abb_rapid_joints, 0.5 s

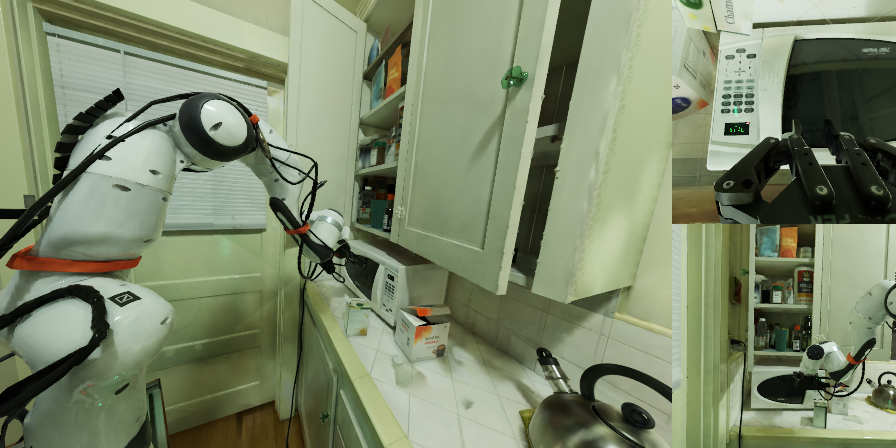R joints 28 15 -25 -116 -92 163 114, 716 46 223, 75 -30 -58, 39 92 2, 30. Camera 59 -418 496, 71 69 -13, 70 -71 7
MoveAbsJ [27.8,14.8,-24.7,-116.4,-91.9,162.8,113.6], vmax, fine, tool0;
g_MoveTo 29.8;

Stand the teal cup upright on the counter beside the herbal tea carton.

MoveAbsJ [29.1,3.0,-21.8,-116.5,-75.8,162.4,88.1], vmax, fine, tool0;
g_MoveTo 36.0;
